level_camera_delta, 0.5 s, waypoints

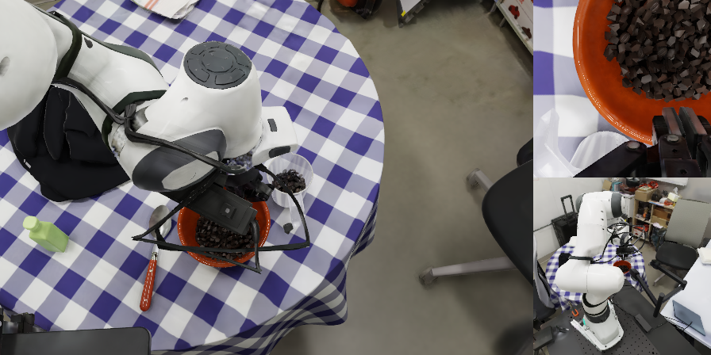R -48 715 312, 1 100 0, -87 1 49, 7. Camera 822, 0 90 44, 100 0 0

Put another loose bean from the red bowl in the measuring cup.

R574485550499458501493
